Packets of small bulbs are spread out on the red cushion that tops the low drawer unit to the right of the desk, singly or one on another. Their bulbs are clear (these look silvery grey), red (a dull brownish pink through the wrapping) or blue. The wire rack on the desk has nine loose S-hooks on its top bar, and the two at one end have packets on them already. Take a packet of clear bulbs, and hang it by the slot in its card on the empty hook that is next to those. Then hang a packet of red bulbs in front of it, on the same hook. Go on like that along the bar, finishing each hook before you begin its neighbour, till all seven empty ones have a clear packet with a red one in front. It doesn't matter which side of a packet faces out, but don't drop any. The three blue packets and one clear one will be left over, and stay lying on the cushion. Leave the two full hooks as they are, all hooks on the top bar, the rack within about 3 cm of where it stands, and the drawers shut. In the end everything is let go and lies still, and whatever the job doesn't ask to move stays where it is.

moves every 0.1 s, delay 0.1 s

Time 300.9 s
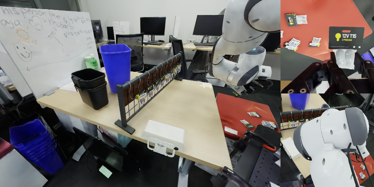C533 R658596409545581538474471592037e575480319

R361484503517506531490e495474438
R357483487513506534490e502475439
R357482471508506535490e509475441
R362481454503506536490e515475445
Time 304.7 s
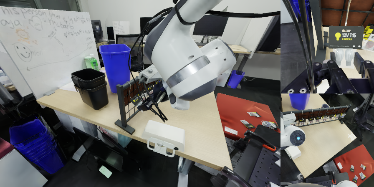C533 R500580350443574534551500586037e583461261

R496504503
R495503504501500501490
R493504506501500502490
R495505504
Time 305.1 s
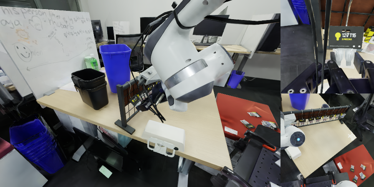C533 R498581351441573535551500586037e582464259

R497502502
hold
hold
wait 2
R500500501500500501515
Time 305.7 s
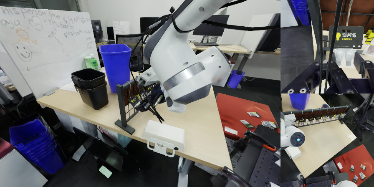C533 R497582351440572536551500586037e580465258

R500500501500500501515
R500501500501500500515
R500501500500500500506
hold
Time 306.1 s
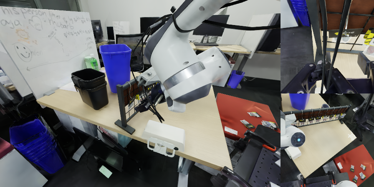C533 R497582351440572536551500586052e580465258

hold
hold
hold
hold
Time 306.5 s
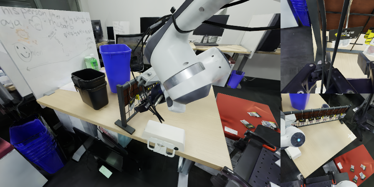C533 R497582351440572536551500586052e580466258

hold
hold
R507494496501500500506
R513488493501500500506
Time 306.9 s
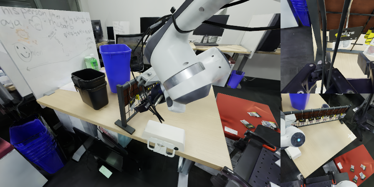C533 R497582351440572536551500586052e580466258

R525479489504496500505
R531473490507491501500
R539469497510489502500
R542468500511488502500
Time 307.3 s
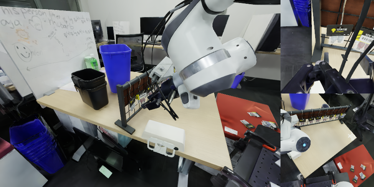C533 R505575349438569537546494588058e588459255

R542467507512488502500
R541468511512488502500
R535475513510491501500
R528481511507493501500
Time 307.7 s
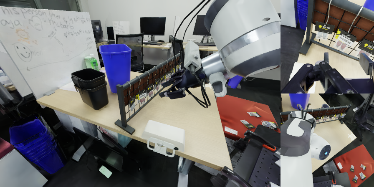C533 R523560353430560538530477593058e605452249

R513492503504496500500
R505499500
R500503498
R501502500
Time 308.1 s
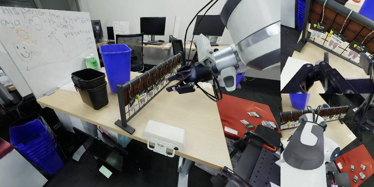C533 R528556355427558537525472593058e608453245

R502502500
R502502500
R501502499
hold
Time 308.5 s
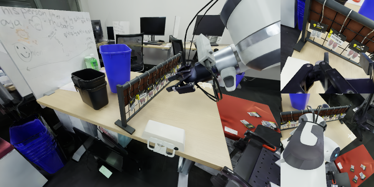C533 R528556355427558537525472593058e608453245

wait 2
R500500501e500499502
R501501504501499499500e498500502
R502501508503498497500e495501503
R503502512505497495500e491502504
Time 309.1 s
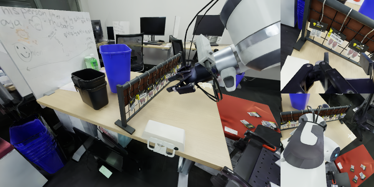C533 R529557356428558538524470592058e608453246

R504502515507496493500e488503504
R506503519508496492500e485504505
R507504523509495490500e482506506
R509506526510494488500e480507507
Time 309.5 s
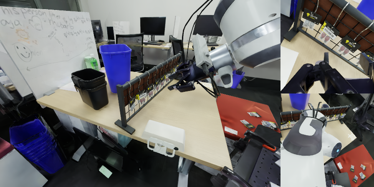C533 R531558361431561539517461590058e604453247

R511507528510493487500e478507510
R514508531511492486500e477508512
R517510534511491484500e475508515
R520513536511491482500e473509519
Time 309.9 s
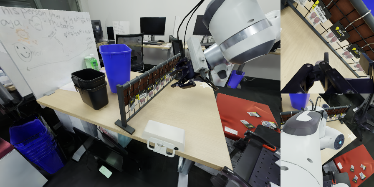C533 R537561374441568543496444583058e595456253

R523515538510490481500e473510522
R527516539510489480500e473510526
R531518540508487478500e474511530
R534521540507487478500e475511534
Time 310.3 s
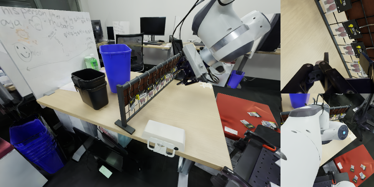C533 R548567390454577545467438571058e585460263

R538523541506486477500e477512538
R543526540504485477500e479513542
R547527539502484476500e483513546
R550529537500484477500e486513549
